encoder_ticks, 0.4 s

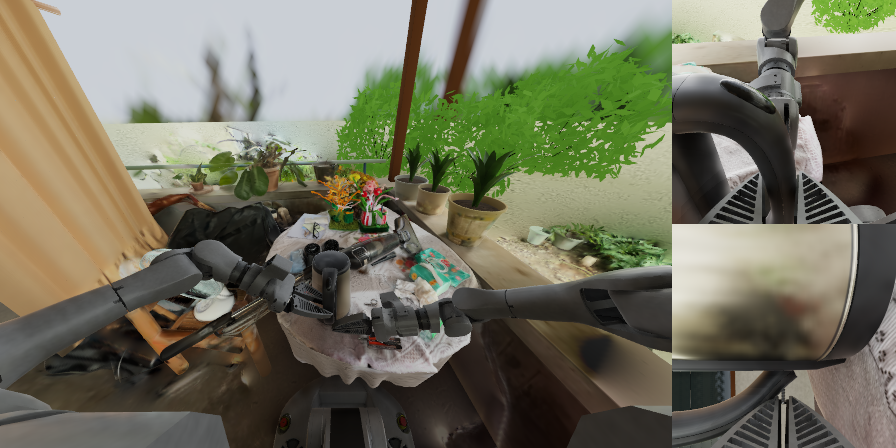R joints -11 -57 -110 -89 125 -29 40, 235 26 57, 6 97 -24, -1 -24 -97, 4. L joints 61 69 25 -114 -38 9 -63, 227 52 154, -6 -86 -50, -100 6 0, 25. Base. Camera -115 26 625, 87 0 -50, 0 -100 0
1926,1395,792,1040,3469,1721,2507,4,2740,2835,2337,752,1613,2149,1329,25,0,0,2048

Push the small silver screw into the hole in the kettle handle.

1928,1395,792,1045,3468,1717,2511,0,2740,2835,2337,752,1613,2149,1331,17,0,0,2048
